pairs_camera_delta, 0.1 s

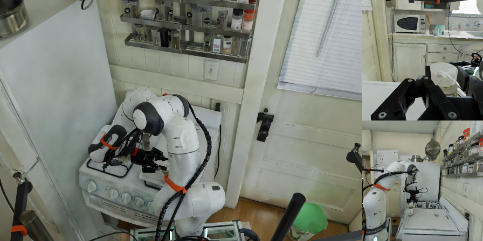R -68 198 1321, 96 23 -18, -29 64 -71, 43. Camera 1236, 0 -73 -68

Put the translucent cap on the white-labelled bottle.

position x=-4 y=+4 z=-2 rotation rx=+0.6 ry=+0.5 rz=+1.0 grip=-40
